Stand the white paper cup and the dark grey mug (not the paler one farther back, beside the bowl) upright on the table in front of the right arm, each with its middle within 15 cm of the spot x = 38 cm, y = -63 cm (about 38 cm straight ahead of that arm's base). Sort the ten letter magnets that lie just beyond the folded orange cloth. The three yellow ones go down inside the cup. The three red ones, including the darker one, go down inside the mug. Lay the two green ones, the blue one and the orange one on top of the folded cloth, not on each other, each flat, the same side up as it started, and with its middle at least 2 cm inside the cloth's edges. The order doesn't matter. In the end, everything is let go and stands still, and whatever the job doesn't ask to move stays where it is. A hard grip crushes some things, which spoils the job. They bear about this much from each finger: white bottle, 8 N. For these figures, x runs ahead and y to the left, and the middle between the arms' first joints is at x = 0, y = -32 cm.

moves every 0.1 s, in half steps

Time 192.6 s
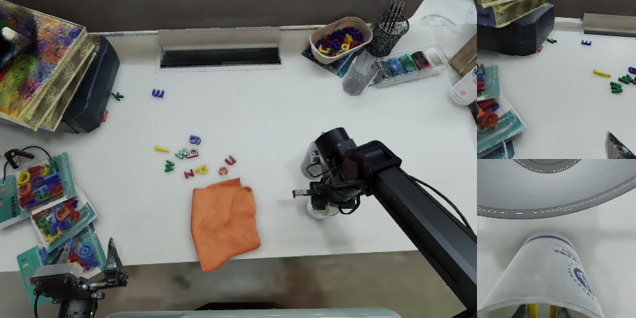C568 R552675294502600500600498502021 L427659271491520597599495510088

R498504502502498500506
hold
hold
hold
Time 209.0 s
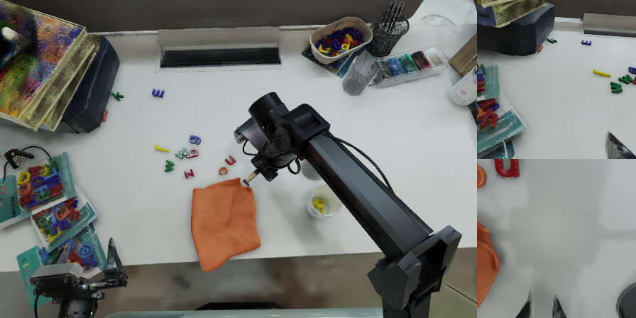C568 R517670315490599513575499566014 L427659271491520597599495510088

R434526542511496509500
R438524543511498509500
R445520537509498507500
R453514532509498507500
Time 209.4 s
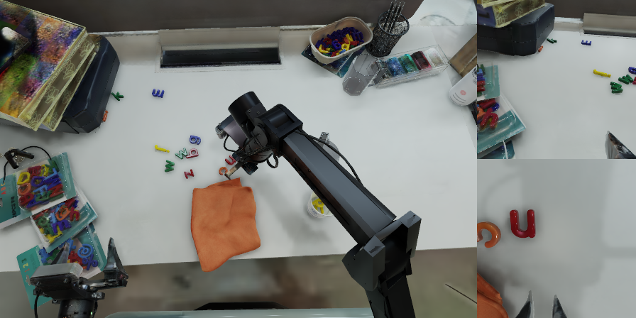C568 R507676322486598517574499568014 L427659271491520597599495510088

R462510527507498507500
R470506523508498505500
R481500516506500505500
R483498513
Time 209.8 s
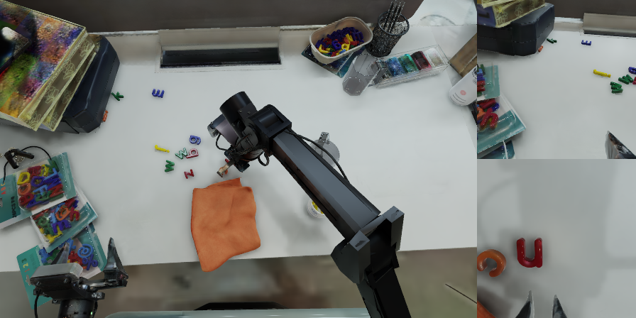C568 R503678325484597519573499568014 L427659271491520597599495510088

R483498515506500505500
R481502512
R481502512
R481500512
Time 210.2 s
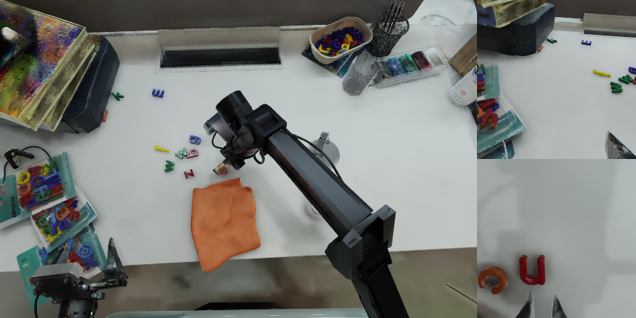C568 R500679327483596520573499568014 L427659271491520597599495510088

R485500511504498502500
R487498509
R489496507
R494494503
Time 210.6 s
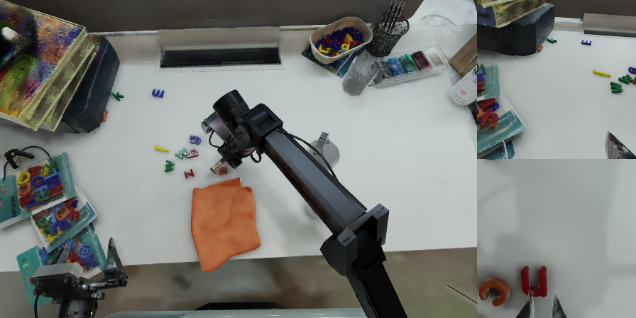C568 R499680328482596520573499569014 L427659271491520597599495510088

R496494502
R496494504
R496494504
R496494504
R498496502
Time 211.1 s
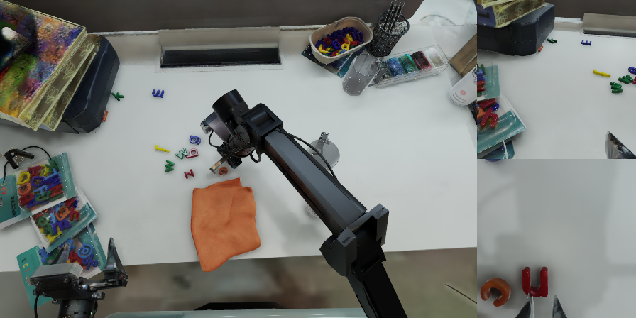C568 R498680328482596521573499569014 L427659271491520597599495510088

R498496502
R498496502
R498496502
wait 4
R500512504502502500500
R498522504502504500500
R496526504500506500500
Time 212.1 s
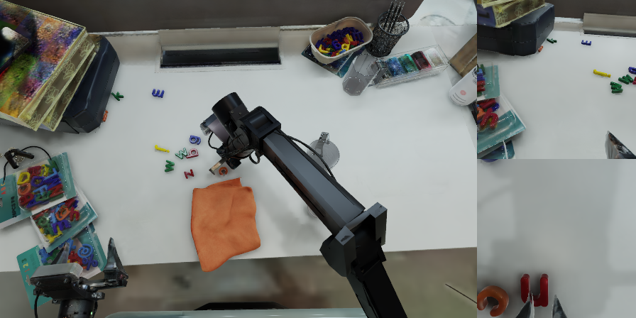C568 R498682328482596522573498568014 L427659271491520597599495510088

R496520504
R498516502
R500520500
R502524498
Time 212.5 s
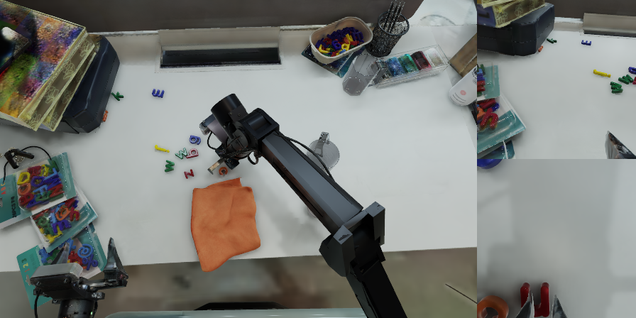C568 R497684329481596522574499567014 L427659271491520597599495510088

R502526498
R502526500
R500520500
R502516500
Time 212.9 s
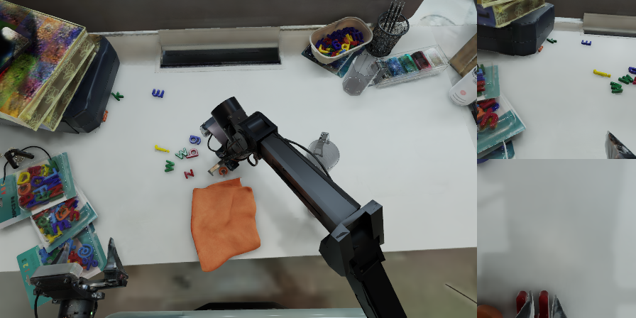C568 R497686329481596522574499567014 L427659271491520597599495510088

R502512498
R502510498
R502510498
R502510498
R502508498
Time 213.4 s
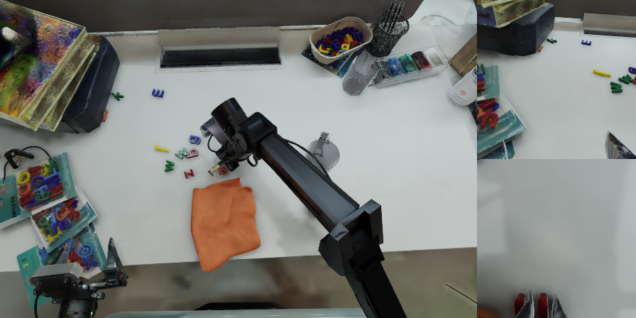C568 R497687329482596522574499567014 L427659271491520597599495510088

R502504498
hold
hold
hold
R500500500500500500486
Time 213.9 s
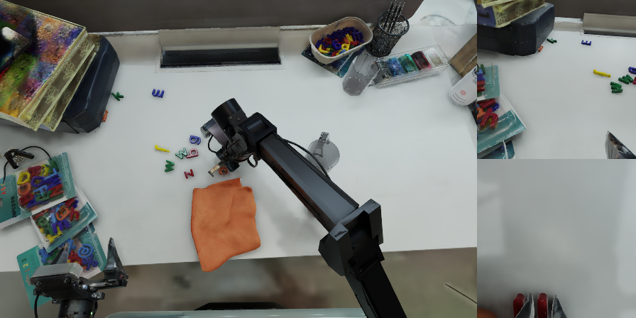C568 R497688328482596522574498567009 L427659271491520597599495510088

R500500500500500500486
hold
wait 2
R500478500
R500454500
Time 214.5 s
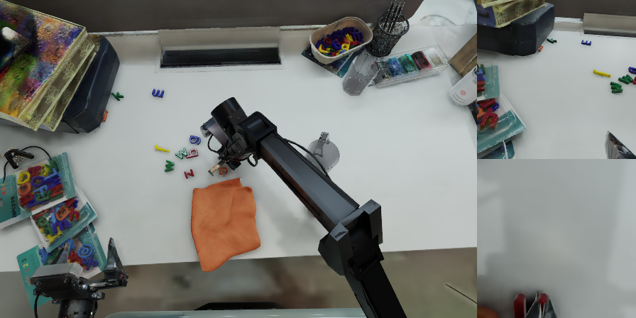C568 R497685329482596522574498567004 L427659271491520597599495510088

R500442498
R502448496500500500497
R505474494
R504492496
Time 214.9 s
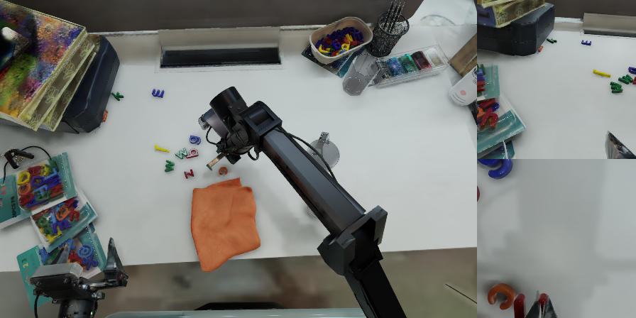C568 R497677329482596523574498567004 L427659271491520597599495510088

R502500498
hold
hold
hold
hold
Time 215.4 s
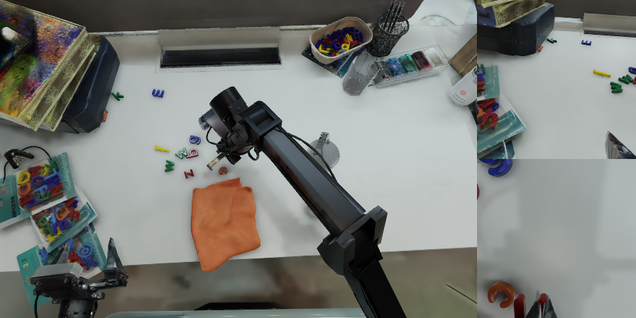C568 R497677329482596523574498567004 L427659271491520597599495510088

hold
hold
R526484496498500498497
R551468494498502496497
R581444493497502494497
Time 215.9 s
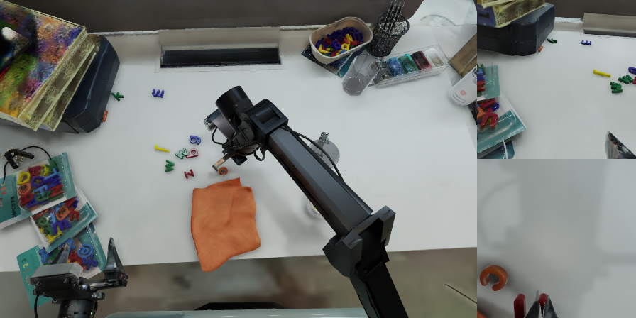C568 R503675328484597521575498566005 L427659271491520597599495510088

R597428494497500494497
R607430489495500492497
R608434485493498491497
R592446484495498492497
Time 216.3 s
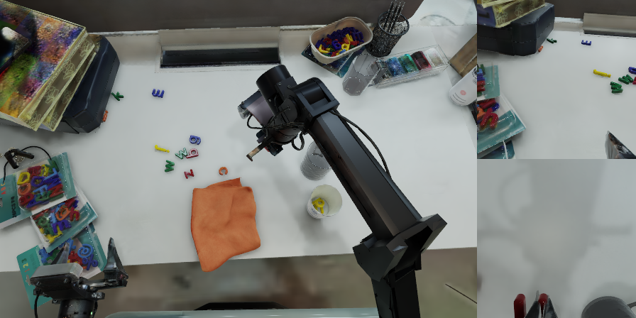C568 R523662327489598519577496564005 L427659271491520597599495510088

R578458485495498492497
R571464486495498494497
R549478490496498496497
R551484492498498496497
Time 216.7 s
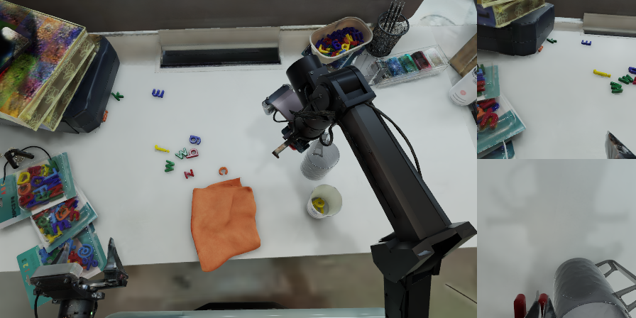C568 R535657325493599516576495564005 L427659271491520597599495510088

R553490491498498496497
R557492491496498496497
R551492496
R537494495498498496497
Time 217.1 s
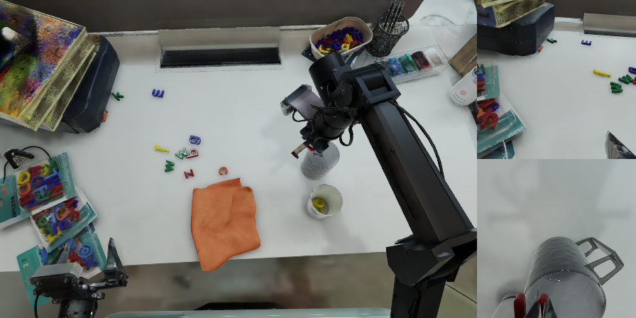C568 R544656325495599514577495564005 L427659271491520597599495510088

R525496492
R523498492
R522498496
R518498500500498498497
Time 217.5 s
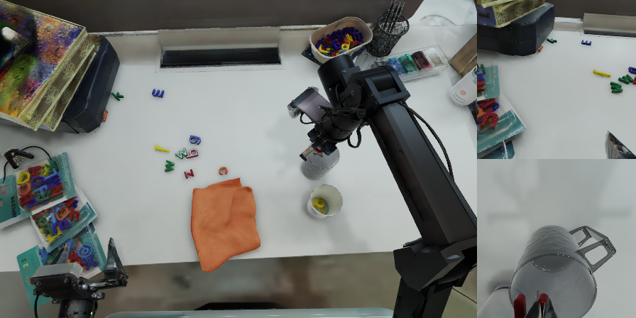C568 R548656324497599513576494565005 L427659271491520597599495510088

R516498499
R516498497
R516500495
R512498497
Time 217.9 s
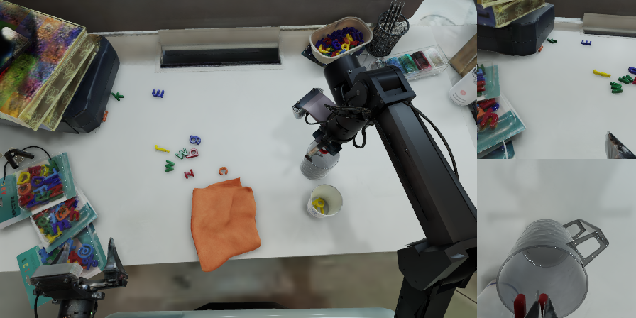C568 R551657323497599512576494565005 L427659271491520597599495510088

R506496501
R502496500
R500496500
R500496500
R500496500
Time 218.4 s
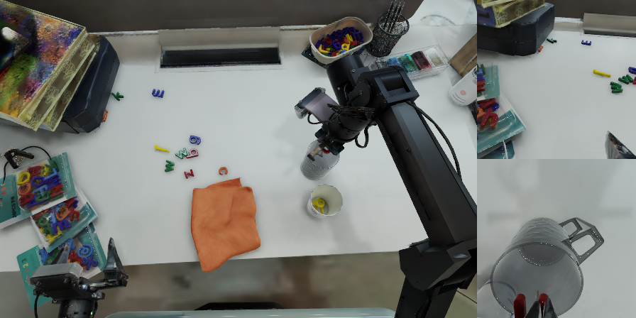C568 R552657324497599512576494565005 L427659271491520597599495510088

R500496498
hold
hold
hold
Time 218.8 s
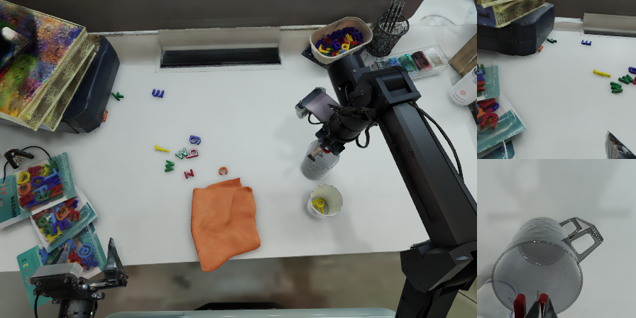C568 R552656323497599513576494565005 L427659271491520597599495510088

hold
R500524498492502497497
R500546498486502495497
R500562496486500495497
R501558492488500495497
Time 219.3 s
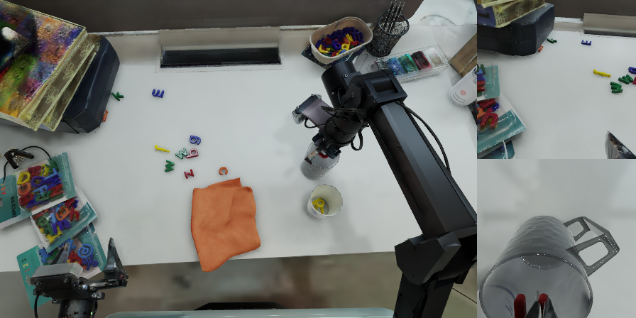C568 R552664323499600506576497565004 L427659271491520597599495510088

R498544496494500497497
R498536498496500498497
R498532498496500498497
R498528498
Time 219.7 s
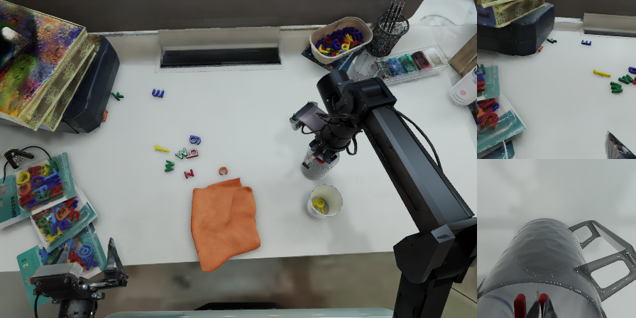C568 R552670322500600504575498566004 L427659271491520597599495510088

R498526498496500498497
R498524498
R498522498
R498522498496502498497
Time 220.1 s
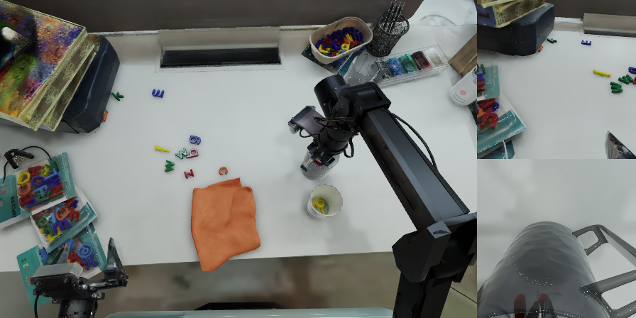C568 R552673322500600503575498566004 L427659271491520597599495510088

R498520498
R498516498498502498514
R500510498498500498506
R500506500
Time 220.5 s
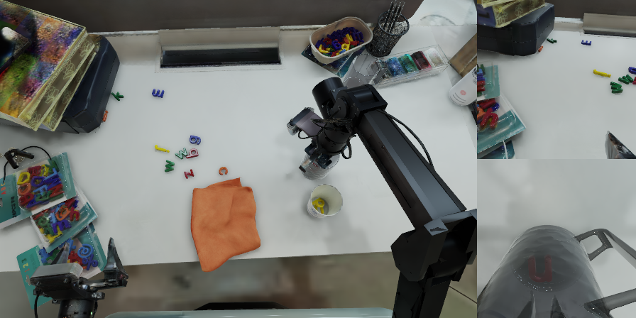C568 R551675322500600502575498566011 L427659271491520597599495510088

R500504498
R500504498
R500504498
R502504498
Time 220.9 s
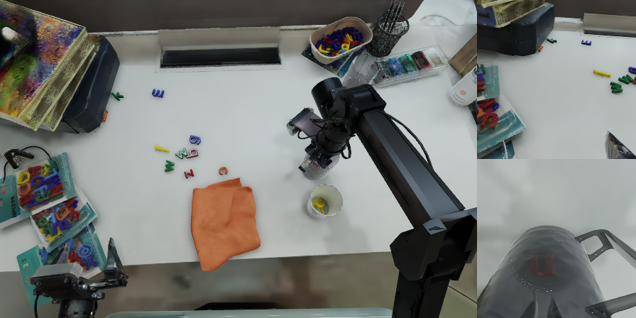C568 R551675322501600502575498566009 L427659271491520597599495510088

hold
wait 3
R500470500
R500440500
R494406497510502503500
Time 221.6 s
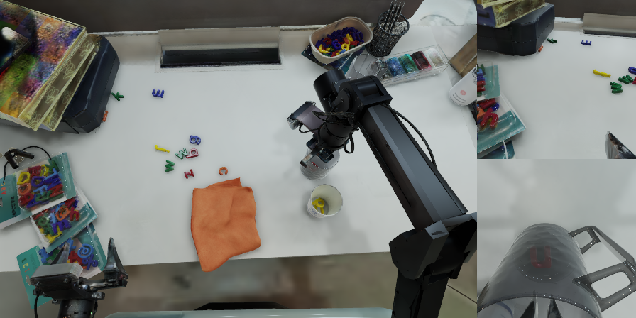C568 R551668323500600504575497566009 L427659271491520597599495510088

R489394493516500505500
R459424490515504507500
R434464492509508509500
R420496491503510508500
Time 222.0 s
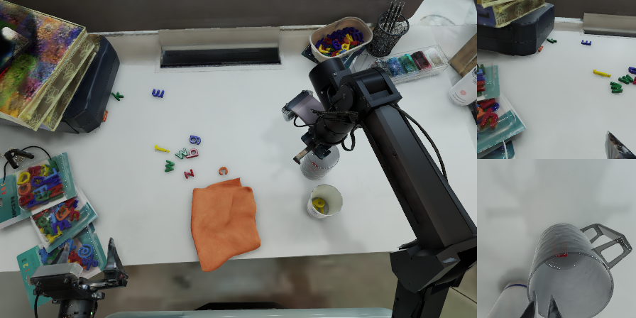C568 R543656321497599511577495564009 L427659271491520597599495510088

R448500495501508506500
R450504498504508504525
R440510499506510505525
R422516497505510506514
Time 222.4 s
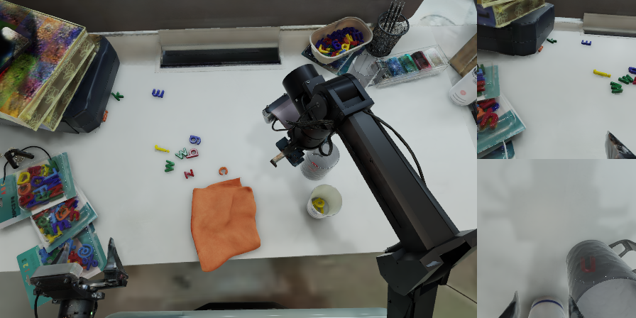C568 R532658319496599513580496560033 L427659271491520597599495510088

R444512499503506506500
R450514502507508507500
R442514501513512509500
R424518499517512510500
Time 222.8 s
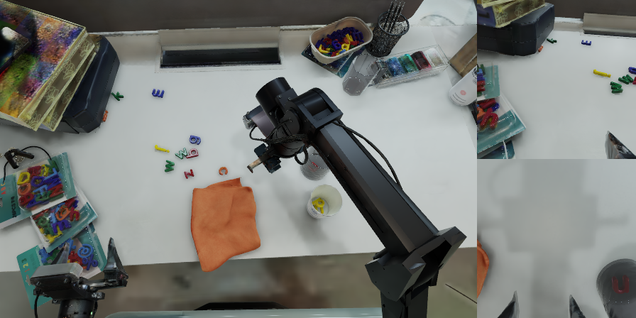C568 R521663318494599516583496556033 L427659271491520597599495510088

R444504501513508509500
R447506505513510509500
R443512505513512509500
R426518502517510510500
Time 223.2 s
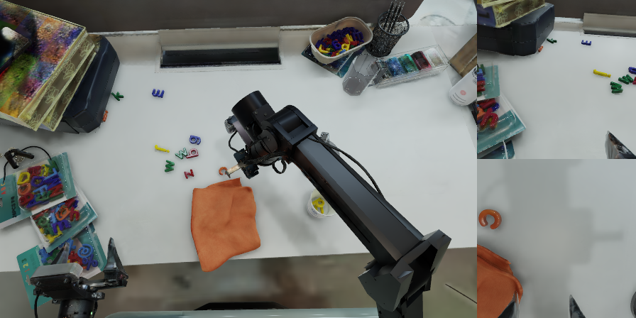C568 R510665317490597523586496551033 L427659271491520597599495510088

R444512501513506509500
R449514504511508507500
R443518505513512507500
R426524502515512509500
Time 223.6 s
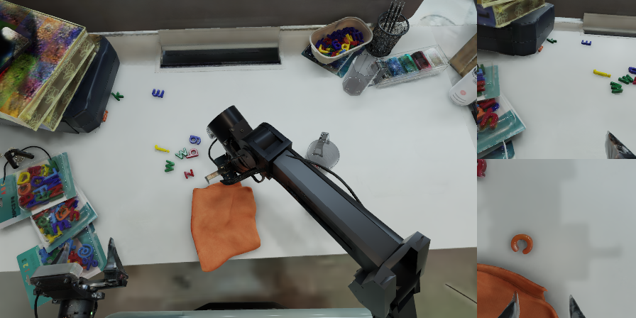C568 R499669316488595530588496547033 L427659271491520597599495510088

R444514501511508509500
R449514506511508507500
R443516507513510507500
R426522502515512509500
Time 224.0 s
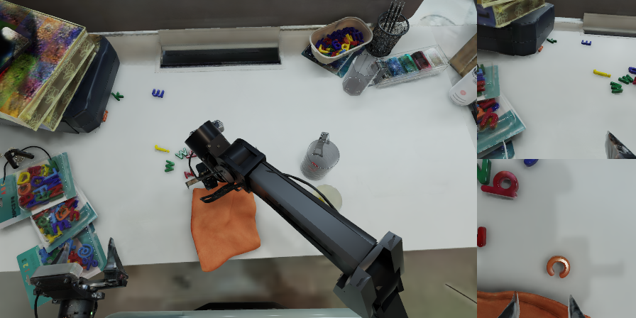C568 R489674315487592536590496543033 L427659271491520597599495510088

R444510499511508509500
R447510505513510509500
R445512511515512509500
R437518507517512510500
